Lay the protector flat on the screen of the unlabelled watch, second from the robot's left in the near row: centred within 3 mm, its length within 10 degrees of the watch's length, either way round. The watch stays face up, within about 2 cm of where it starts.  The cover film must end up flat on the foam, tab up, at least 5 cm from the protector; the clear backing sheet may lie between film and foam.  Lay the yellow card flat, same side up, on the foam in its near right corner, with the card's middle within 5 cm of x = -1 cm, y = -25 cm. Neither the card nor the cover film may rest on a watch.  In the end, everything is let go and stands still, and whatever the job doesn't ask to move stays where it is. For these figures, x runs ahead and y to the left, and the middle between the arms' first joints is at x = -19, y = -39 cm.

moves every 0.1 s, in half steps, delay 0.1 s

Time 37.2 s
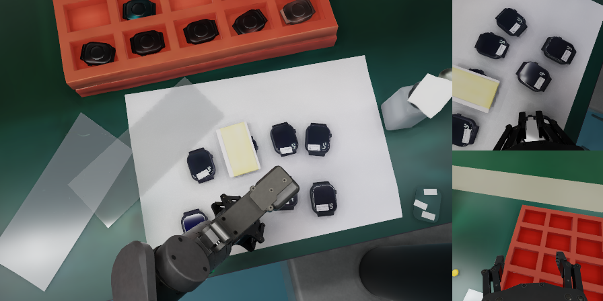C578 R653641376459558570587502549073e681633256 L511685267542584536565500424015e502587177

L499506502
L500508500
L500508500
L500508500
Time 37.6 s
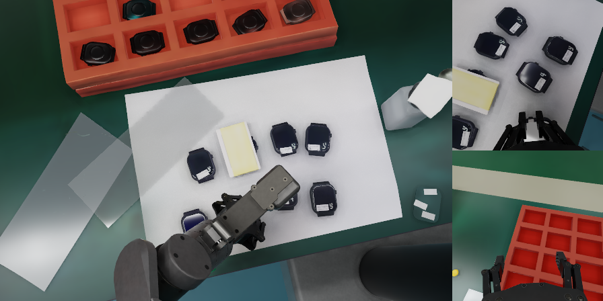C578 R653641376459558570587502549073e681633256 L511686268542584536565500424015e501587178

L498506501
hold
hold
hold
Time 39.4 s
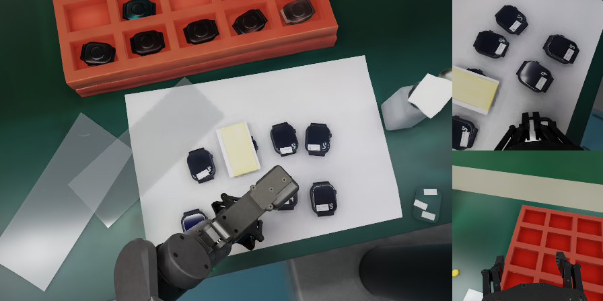C578 R653641376459558570587502549073e681633256 L511686268541584536565500424006e501587179

L503442557
L501430579
L501430579
L501456548
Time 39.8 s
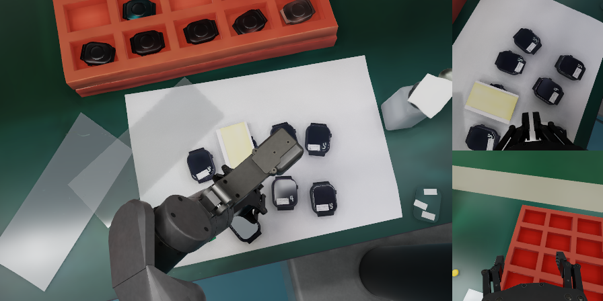C578 R653641376459558570587502549073e681633256 L511675278542584535566499425006e497587182

L501484519
hold
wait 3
L502502507500496500500e502504501
L501506527505486497500e503516505
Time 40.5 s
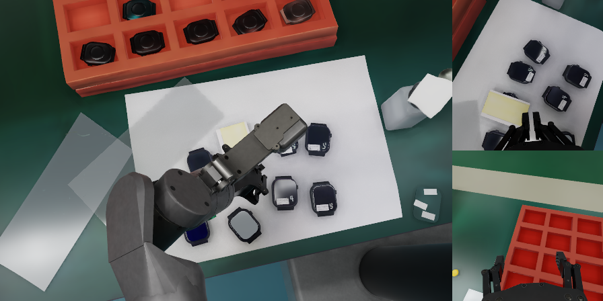C578 R653641376459558570587502549073e681633256 L511672283541584536565500424006e495587185

L500510554508476494500e503530513
L497516572508468494500e502544523
L497520586508462494500e501552534
L498526591506460493500e501556542
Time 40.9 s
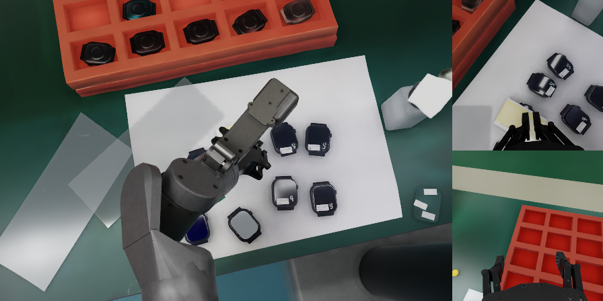C578 R653641376459558570587502549073e681633256 L511674295536581547579501439006e495594188

L501530587502462494500e498558551
L505532580497468497500e496554559
L508532571494474500500e496548561
L508528560493480502500e496538559
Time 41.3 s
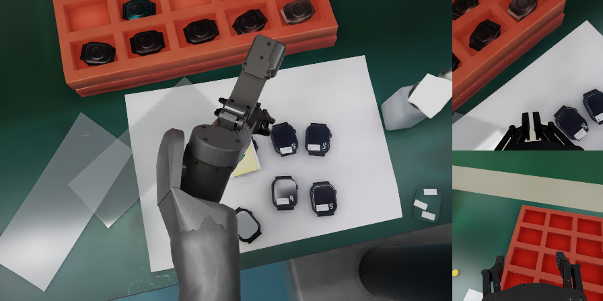C578 R653641376459558570587502549073e681633256 L510681311524580555592498462006e495604198

L510522546493486504500e498530553
L507516533494490507500e497520541
L507508521497494503500e499512527
L504504509e499506510
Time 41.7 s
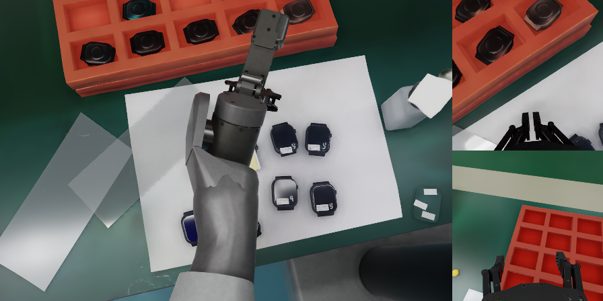C578 R653641376459558570587502549073e681633256 L512685319516584553596500472006e494610208

hold
hold
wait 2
L500512500
L500524500
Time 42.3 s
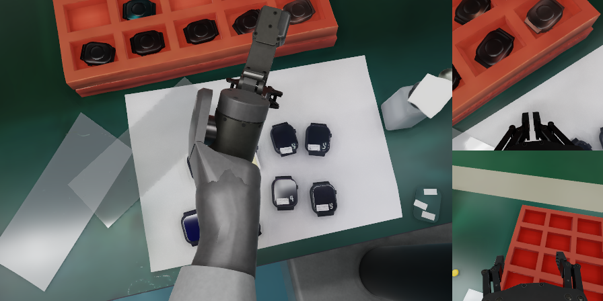C578 R653641376459558570587502549073e681633256 L512686320515584552596500472006e494611209

L501524498
L501516498
L500512500
L499508502500500500514
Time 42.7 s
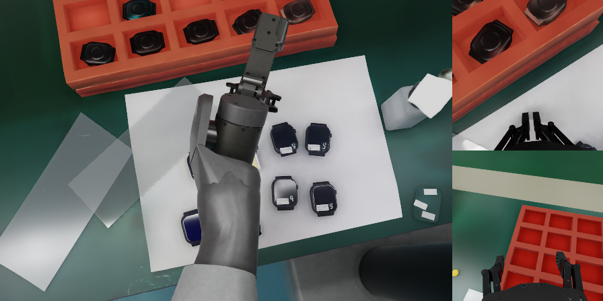C578 R653641376459558570587502549073e681633256 L512690320515584552596500472006e495612209

L502502501500500500507
L502500501
hold
hold
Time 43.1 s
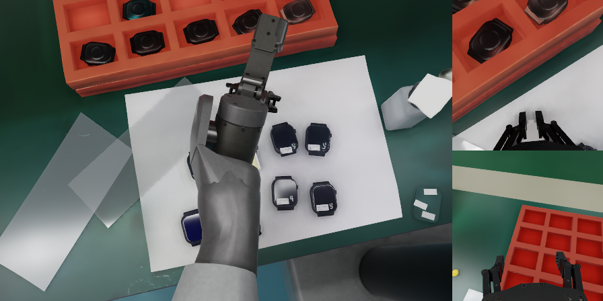C578 R653641376459558570587502549073e681633256 L512691320515584552596500472014e495612209

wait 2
L500490500500502500509
L500482500500502500509
L491470487500500500540
L487464473500500500540
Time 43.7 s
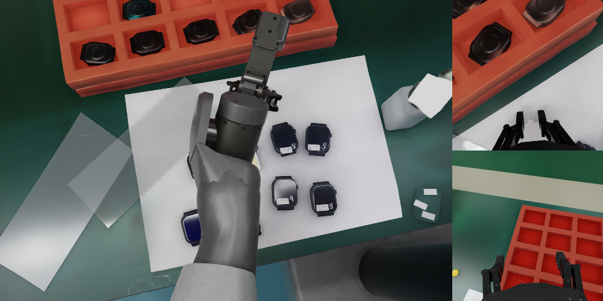C578 R653641376459558570587502549073e681633256 L512688319516584552596500472027e494611209

L484468469498490501535
L485476471498480501516
L490478475498476499506
L490478475498476499500
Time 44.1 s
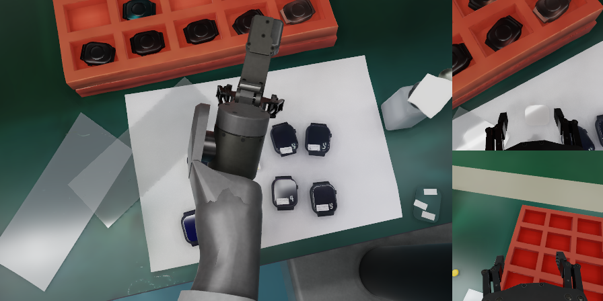C578 R653641376459558570587502549073e681633256 L509682314510585552598500481067e495609203

L495484486500486500500
L501494496
hold
Le494492500
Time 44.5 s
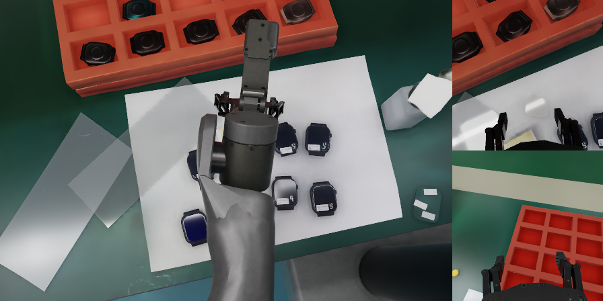C578 R653641376459558570587502549073e681633256 L508680312506585553599500489068e499611199

Le494492500
hold
hold
hold
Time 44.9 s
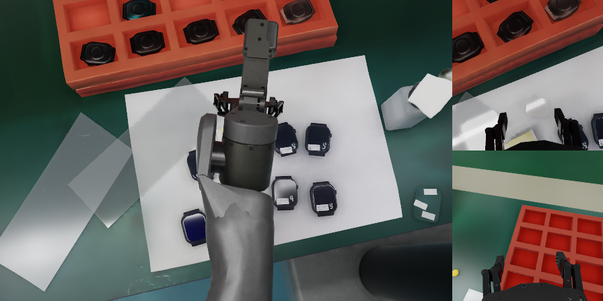C578 R653641376459558570587502549073e681633256 L508680312506585553599500489068e499610199

hold
L499500498501498498500e499496496
L496500491502490499500e506496487
L490500483502478501500e513496477
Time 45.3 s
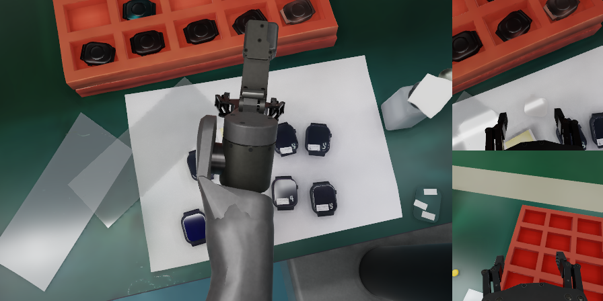C578 R653641376459558570587502549073e681633256 L508680311505585553600500491068e499610198

L490502468501470498500e519496468
L487504457499466498500e523492461
L484506446496464499500e524490459
L483506441494466500500e521488462
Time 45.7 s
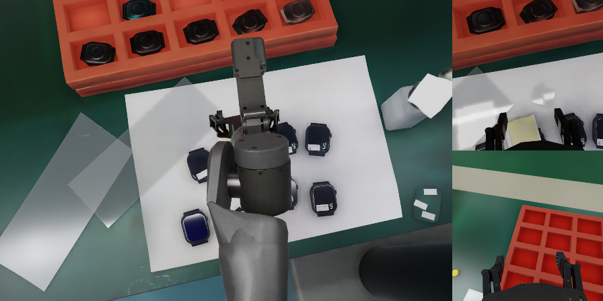C578 R653641376459558570587502549073e681633256 L505681304494585553599499513068e502609193

L486506446494472500500e517488469
L491504464496484499500e512492480
L496502484498494499500e507498491
L497500497
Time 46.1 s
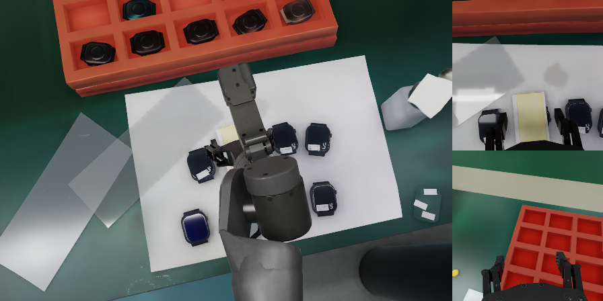C578 R653641376459558570587502549073e681633256 L503682295486587548596500528068e505607187

hold
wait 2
L499504504
L500508508
L498510508
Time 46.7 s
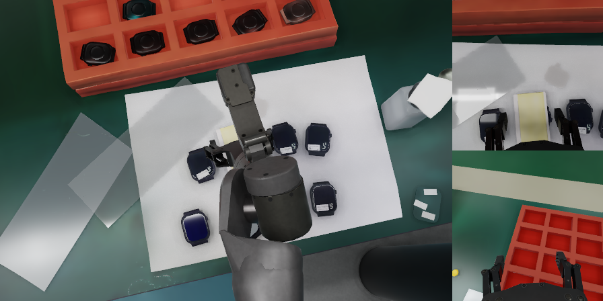C578 R653641376459558570587502549073e681633256 L503682296485587548596500529068e505607187

L497508510
L496508507
L496508507
L498508506
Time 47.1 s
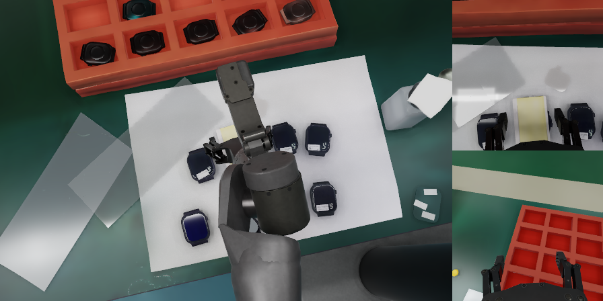C578 R653641376459558570587502549073e681633256 L503683297485587548596500529068e505609189

L498508508
L498508506
L496508505
L498508506
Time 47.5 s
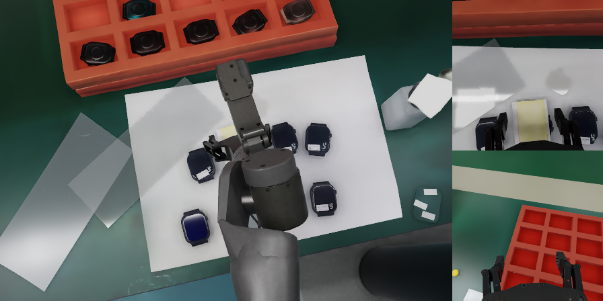C578 R653641376459558570587502549073e681633256 L502685298485587548596500529068e505610190

L498504506
L499506504
L498508499
L498510499
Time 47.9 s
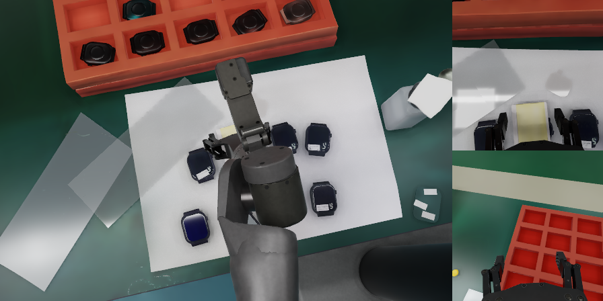C578 R653641376459558570587502549073e681633256 L502686299485587548596500529068e505610191

L498510499
L498508499
hold
hold
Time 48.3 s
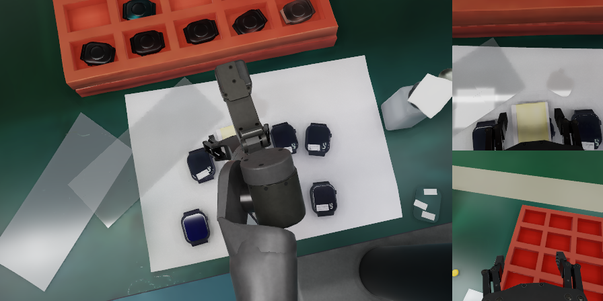C578 R653641376459558570587502549073e681633256 L502687299485587548596500529068e505611191

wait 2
L500500500500498500495
L500500500500498500495
L502500501500500500492
L502500501500500500492
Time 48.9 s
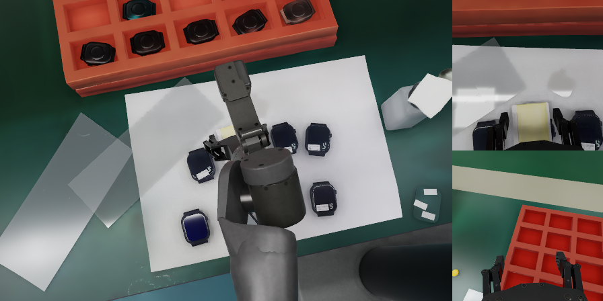C578 R653641376459558570587502549073e681633256 L502688299485587548596500530064e505611191

L500500500500500500492
L500500500500500500492
L500500500500500500492
L500500500500500500492
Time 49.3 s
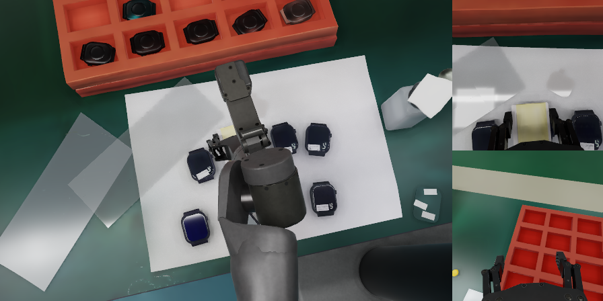C578 R653641376459558570587502549073e681633256 L502688299485587548596500529053e505611191

L500500500500500500492
L500500500500500500495
L500500500500500500495
L500490500500500500506
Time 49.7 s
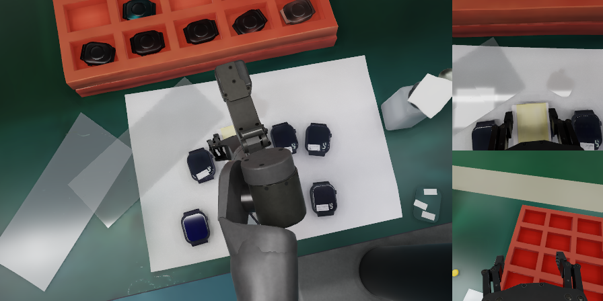C578 R653641376459558570587502549073e681633256 L502688299485587548596500529052e505611191

L500480500
L532452490
L567430477
L554452486
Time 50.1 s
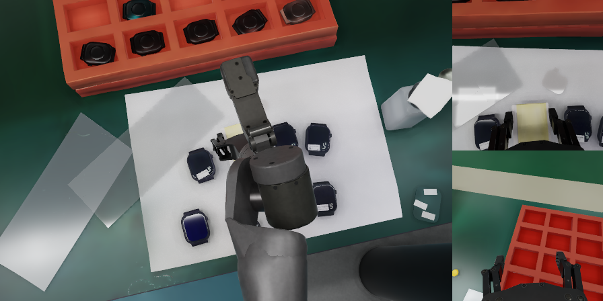C578 R653641376459558570587502549073e681633256 L506681297484587547595501530052e506611190

L518484497
L499500498
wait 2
L503502497e505502497
L510508492e517506492
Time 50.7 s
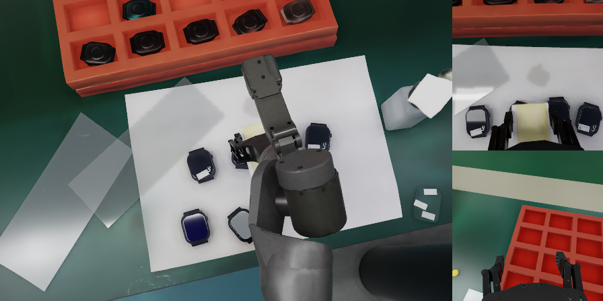C578 R653641376459558570587502549073e681633256 L511677296485586548596500529052e510612187

L525518486e531512486
L541528478499500496500e545516481
L555534474e558518477
L564534470e571520474
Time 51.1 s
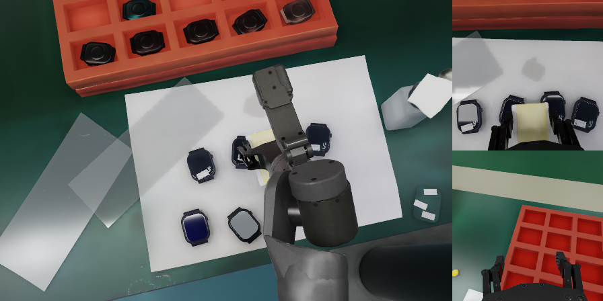C578 R653641376459558570587502549073e681633256 L515681294484586548595501530052e517614185

L575532469e584518473
L583528471497500495500e592514476
L588522473498498493500e599510480
L589512479e603502481
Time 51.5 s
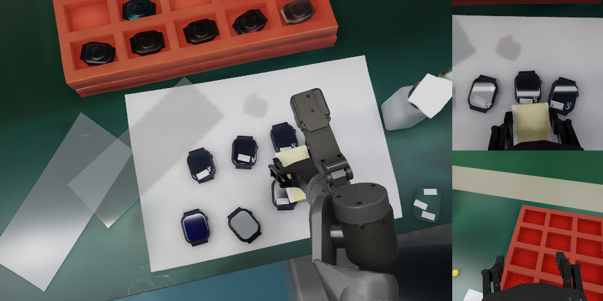C578 R653641376459558570587502549073e681633256 L528686288485587548595501530052e533617180

L586506482e604496485
L582498489e602490491
L574492494499496496500e599486494
L565486497501494498500e594480499
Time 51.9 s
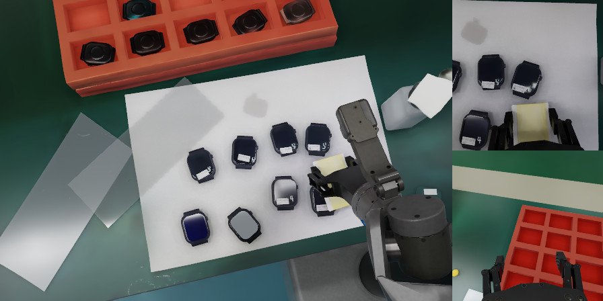C578 R653641376459558570587502549073e681633256 L543687286485587547595500531052e554616177

L556484501e582478502
L547484503501496498500e571478505
L534484503e558482508
L526486503e542486505
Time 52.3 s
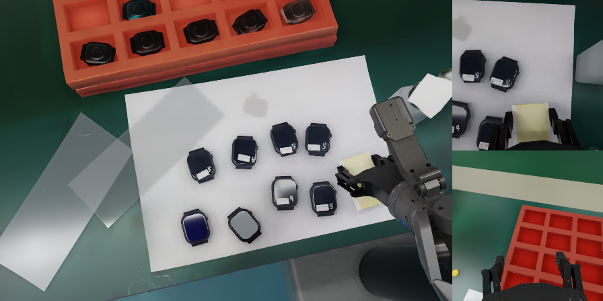C578 R653641376459558570587502549073e681633256 L552684286483587547594501533052e569613177

L514492502e524490504
L508498500e510496503
L504500501
hold
